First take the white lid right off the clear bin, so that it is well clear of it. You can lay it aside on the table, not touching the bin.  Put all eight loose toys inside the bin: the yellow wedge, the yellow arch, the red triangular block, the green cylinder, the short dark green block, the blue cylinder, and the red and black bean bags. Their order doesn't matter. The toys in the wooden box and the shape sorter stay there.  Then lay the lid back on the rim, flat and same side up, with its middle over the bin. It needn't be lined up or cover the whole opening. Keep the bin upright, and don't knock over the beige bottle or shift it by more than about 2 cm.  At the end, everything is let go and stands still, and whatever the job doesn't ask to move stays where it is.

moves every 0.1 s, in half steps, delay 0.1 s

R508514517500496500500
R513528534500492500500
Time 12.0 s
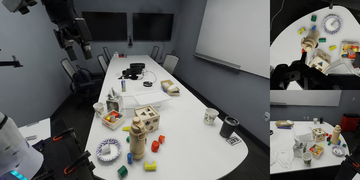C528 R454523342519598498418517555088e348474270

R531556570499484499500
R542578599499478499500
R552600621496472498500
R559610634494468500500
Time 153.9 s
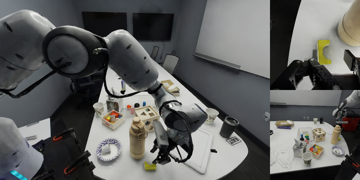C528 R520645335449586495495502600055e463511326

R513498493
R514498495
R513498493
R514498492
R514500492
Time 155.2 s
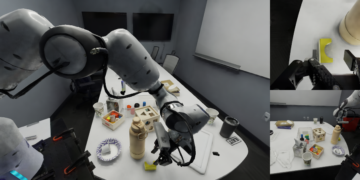C528 R522645334450586497494500600055e463510324

R500504497
R499504499
R499504499
R499504499
R501504499
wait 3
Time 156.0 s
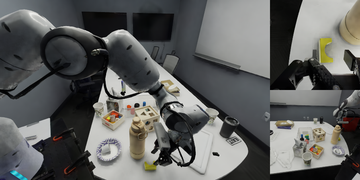C528 R522645334450586497494500600055e463511324

hold
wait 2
R499518499
R499538499
R499560499500498500500
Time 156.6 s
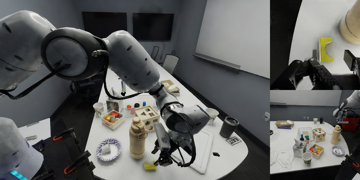C528 R522646334450586497494500600055e463512325

R500578500
R506576500
R510570502500496497500
R513554505
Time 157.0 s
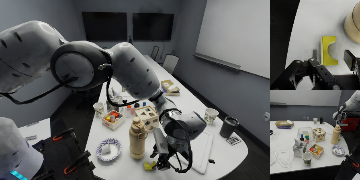C528 R520655334448585496493501600055e465518325

R514542506
R514526506
R513516507
R511508506
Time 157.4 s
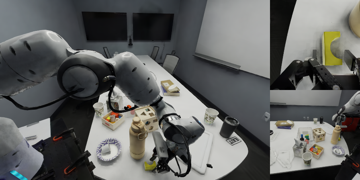C528 R521661334448585495493502600055e466524325

R508504506
R507504504
R504504504
R504504504
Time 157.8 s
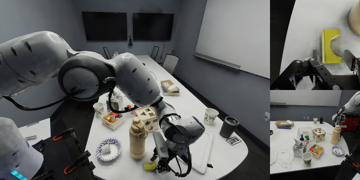C528 R522661334449586495493502600055e466524325

R501504504
R500502503
hold
hold
